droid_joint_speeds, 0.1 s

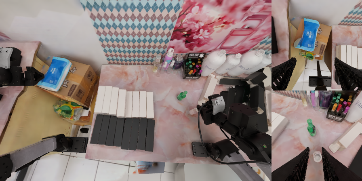R joints 19 33 28 -39 -2 -2, 210 -323 131, 66 27 -70, 36 -93 -1, 31. L joints 13 76 99 -84 6 10, 274 445 314, 49 1 -87, 1 -100 0, 94. Camera 67 -3 705, 36 3 -93, 3 -100 -2

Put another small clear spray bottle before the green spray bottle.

[0.10, 0.61, 0.09, 0.63, 0.12, 0.10, 0.67, 0.00, 0.00, 0.00, 0.00, 0.00, 0.00, 0.00]
